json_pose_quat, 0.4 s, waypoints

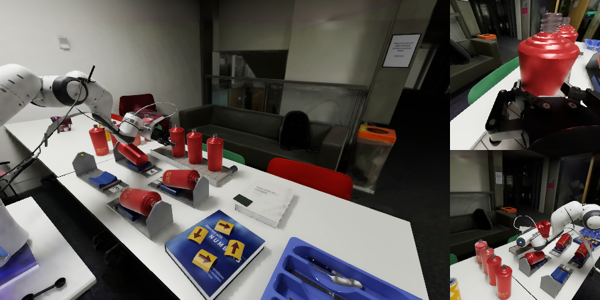R 783 102 123, 52 -79 -32, -83 -55 1, 87. Camera 107 -782 570, 72 56 -41, 62 -79 2
{"arm": {"position": [0.783, 0.102, 0.123], "rotation": [0.279, 0.718, -0.381, 0.511], "gripper": 0.087}}

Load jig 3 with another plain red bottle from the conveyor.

{"arm": {"position": [0.786, 0.099, 0.125], "rotation": [0.278, 0.717, -0.383, 0.511]}}
